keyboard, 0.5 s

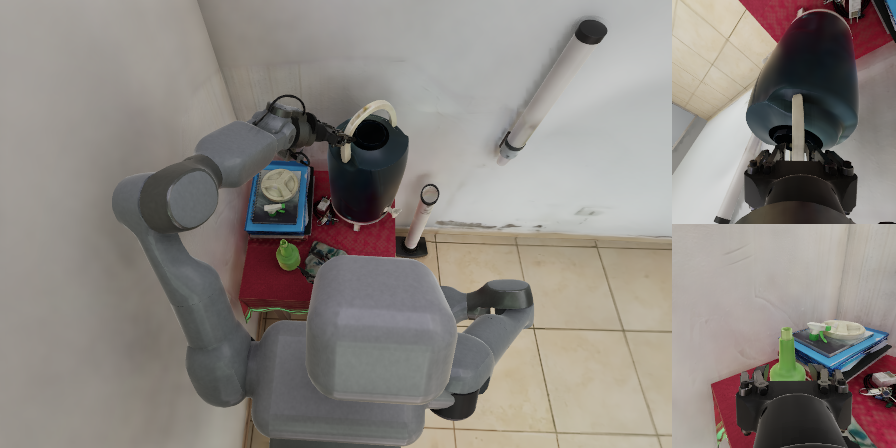R -109 1146 422, -76 31 57, 60 1 80, 64. L 36 819 677, 64 65 41, -68 22 70, 32. Camera 1305, 0 90 44, 100 0 0

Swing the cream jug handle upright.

L> a6 r17 s21 i4 e4 j6 x1
